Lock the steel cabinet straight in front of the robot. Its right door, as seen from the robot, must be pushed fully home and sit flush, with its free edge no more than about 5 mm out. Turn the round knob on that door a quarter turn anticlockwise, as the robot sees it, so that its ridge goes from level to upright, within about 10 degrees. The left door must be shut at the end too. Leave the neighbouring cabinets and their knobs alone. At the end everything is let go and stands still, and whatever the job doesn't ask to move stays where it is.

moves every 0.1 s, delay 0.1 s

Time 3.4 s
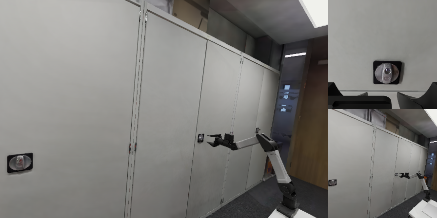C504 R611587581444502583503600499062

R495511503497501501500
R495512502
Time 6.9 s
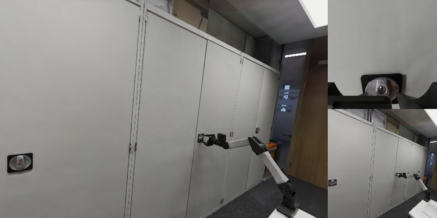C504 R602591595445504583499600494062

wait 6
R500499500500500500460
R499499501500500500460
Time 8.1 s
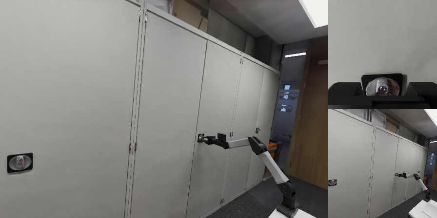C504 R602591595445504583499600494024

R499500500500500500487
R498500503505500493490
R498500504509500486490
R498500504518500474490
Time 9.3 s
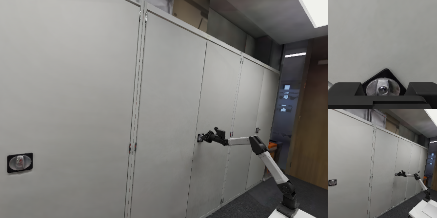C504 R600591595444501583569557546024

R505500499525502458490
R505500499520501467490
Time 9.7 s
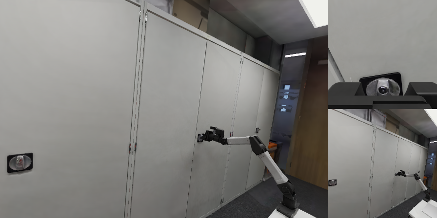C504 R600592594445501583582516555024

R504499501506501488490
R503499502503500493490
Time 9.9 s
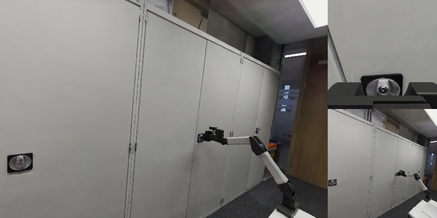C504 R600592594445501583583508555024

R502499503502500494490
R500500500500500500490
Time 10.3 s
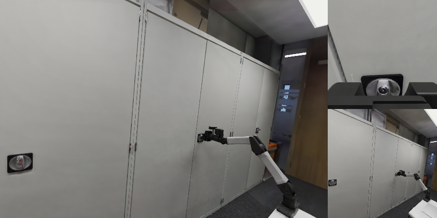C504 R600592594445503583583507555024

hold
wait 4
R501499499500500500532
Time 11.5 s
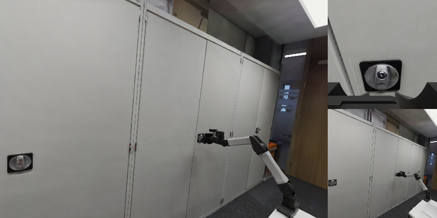C504 R603599591445508583584506555055

R516456476506500504500
R514461480506500504500
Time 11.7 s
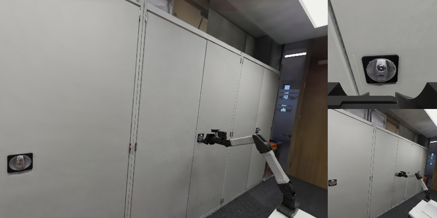C504 R606597586445508583583506555055

R512473481504500503500
R511483483
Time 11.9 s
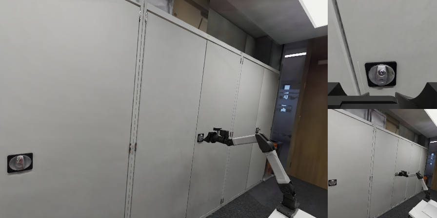C504 R608592584445504583583506555055

R509487485
R507487487
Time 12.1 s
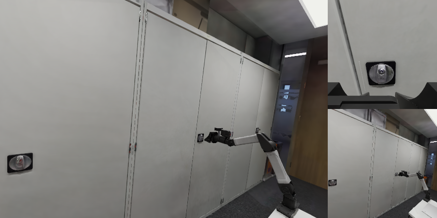C504 R609591583445504583583506555055

R507483488
R507480487
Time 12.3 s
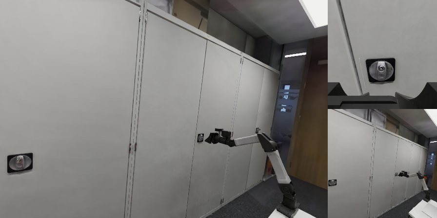C504 R610593581445505583583506555055

R507479486
R506480488
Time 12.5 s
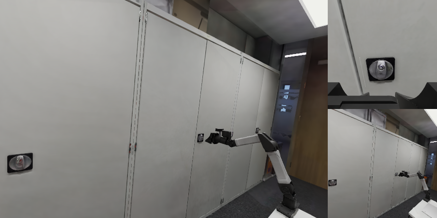C504 R611593580445505583583506555055

R504481490
R503483492
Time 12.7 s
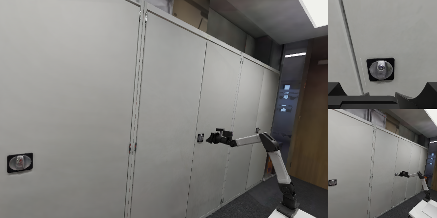C504 R612592579445504583583506555055

R502486493
R502486493
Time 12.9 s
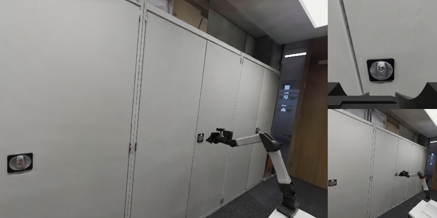C504 R612591579445504583583506555055

R502486493
R502486494
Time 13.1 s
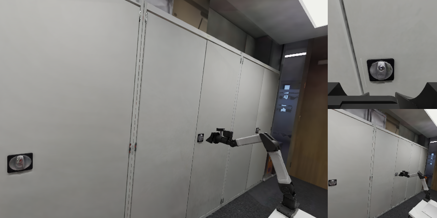C504 R612591579445504583583506555055

R501491496
R500498498
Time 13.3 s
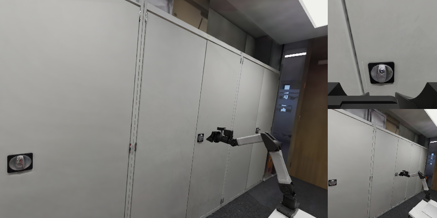C504 R612587578445501583583507555055

R500506500
R500508501
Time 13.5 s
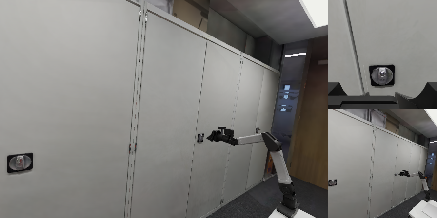C504 R612585577445500583583507555055

R500508501
R499507501
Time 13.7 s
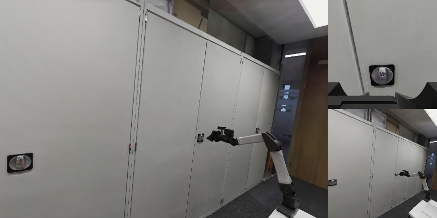C504 R612586577445500583583507555055

R499507501
R499506501
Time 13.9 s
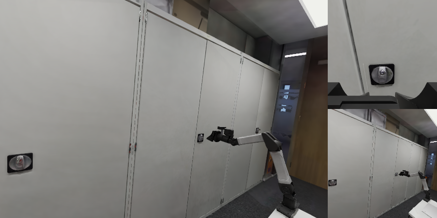C504 R612586577445501583583507555055

R499504501
R499504501
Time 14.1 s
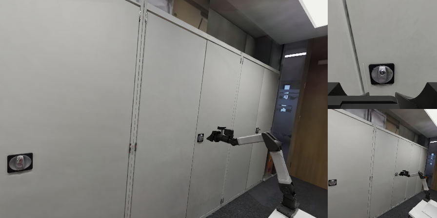C504 R612586577445501583583507555055

R499504501
R499503501
R499503501
R499503501
R499503501
R499503501
R499503501
hold
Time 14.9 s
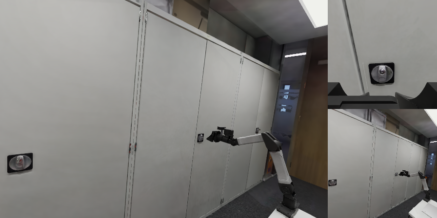C504 R612587577445502583583507555055

hold
R500498500
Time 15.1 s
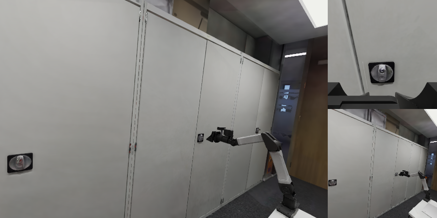C504 R612588577445502583583507555055

R500498500
R500498500
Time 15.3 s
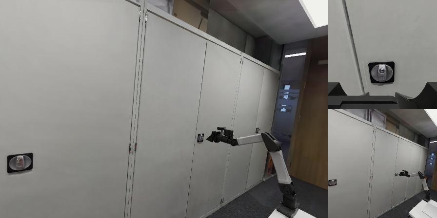C504 R612588577445502583583507555055

R500498500
R500498500
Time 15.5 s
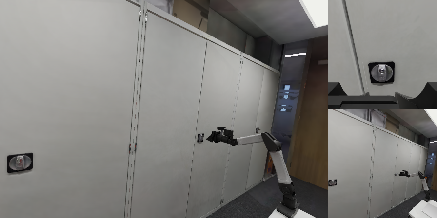C504 R612588577445502583583507555055

R500498500
R500498500
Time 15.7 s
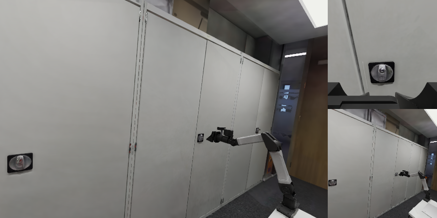C504 R612588577445502583583507555055

R500498500
R500498500
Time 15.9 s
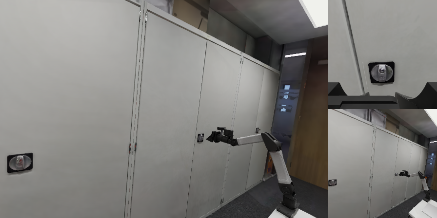C504 R612588577445502583583507555055

hold
R500498500
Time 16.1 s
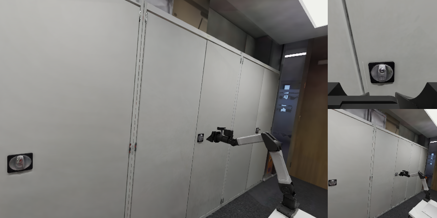C504 R612588577445502583583507555055

hold
hold
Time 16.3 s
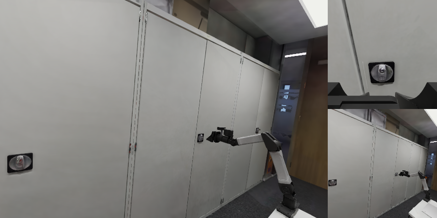C504 R612588577445502583583507555055

done
